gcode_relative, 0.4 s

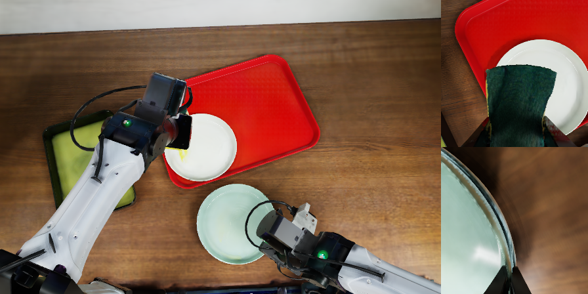R 119 -89 35, 22 25 -94, -54 -77 -33, 3. L 355 116 183, 48 -8 -87, -17 -99 0, 35. Camera 26 25 889, 37 -1 -93, -4 -100 0

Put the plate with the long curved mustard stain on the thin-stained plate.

T1 G91 G1 X0.4 Y0.5 Z-0.1 A0.1 B0.2 C0.0 S0.0
T2 G91 G1 X0.0 Y0.0 Z0.0 A0.0 B0.0 C0.0 S29.1
